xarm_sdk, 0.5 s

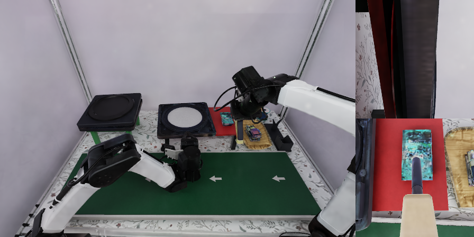R 378 -218 239, 60 5 -80, 5 -100 -2, 21. L 364 -20 136, 100 7 1, -1 -2 100, 41. Camera -200 -4 667, 80 3 -60, 2 -100 -2
right.set_servo_cartesian([378.2, -218.1, 239.4, -178.7, -37.1, 2.1])
right.set_gripper_position(201)
left.set_servo_cartesian([363.7, -20.4, 136.1, 89.2, -0.9, 93.9])
left.set_gripper_position(399)

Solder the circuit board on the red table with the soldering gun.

right.set_servo_cartesian([367.6, -219.2, 231.3, -179.2, -35.6, 1.9])
right.set_gripper_position(0)
left.set_servo_cartesian([363.7, -20.4, 136.1, 89.2, -1.0, 94.1])
left.set_gripper_position(407)
